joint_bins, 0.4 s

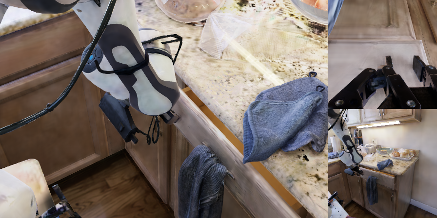R joints 42 28 -14 -127 -129 170 153, 486 267 -122, 56 6 -82, -10 99 0, 36. Camera 114 -431 755, 30 60 -74, 89 -45 0

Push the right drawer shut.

115 133 136 138 138 130 111 105
